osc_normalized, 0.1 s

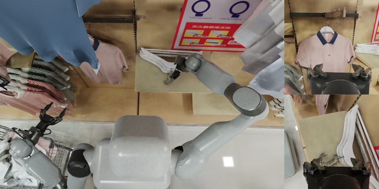R 575 -224 175, 31 25 -92, 92 -33 22, 89. L 296 450 255, 89 -36 -28, -37 -93 1, 89. Camera -9 -47 1312, 34 2 -94, 2 -100 -1

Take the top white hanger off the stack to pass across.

[0.046, 0.002, 0.003, -0.077, -0.016, 0.014, -1.00, 0.000, 0.000, 0.000, 0.000, 0.000, 0.000, -1.00]
